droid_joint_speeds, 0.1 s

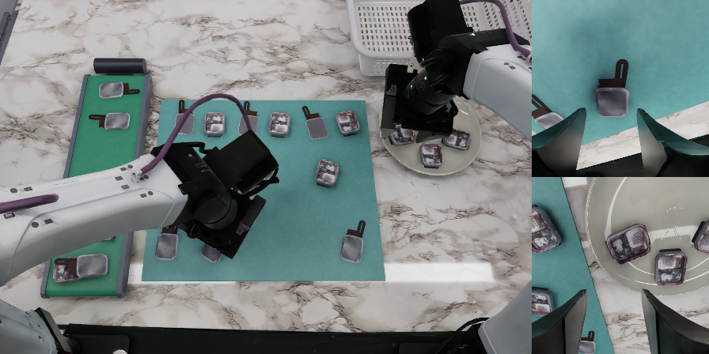R joints 11 106 79 -45 5 16, 373 -230 74, 30 -3 -95, -10 -100 0, 54. L joints -51 97 59 -41 -3 -21, 188 79 33, 15 -9 -98, -48 -88 1, 52. Camera 7 3 704, 40 0 -92, 2 -100 1

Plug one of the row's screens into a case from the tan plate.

[-0.26, -0.08, -0.14, 0.11, -0.10, -0.24, 0.37, 0.00, 0.01, -0.01, 0.00, 0.00, 0.00, 0.41]
